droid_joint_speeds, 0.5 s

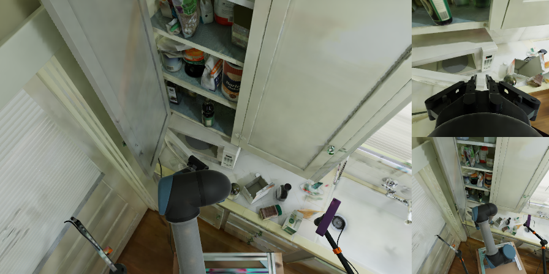R joints -169 -38 118 -200 -121 40, 588 122 327, 53 -41 -74, -62 -79 0, 24. Camera 50 111 1729, 45 0 -89, 0 -100 0

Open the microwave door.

[-0.02, -0.11, 0.05, 0.14, 0.06, 0.02, 0.00]
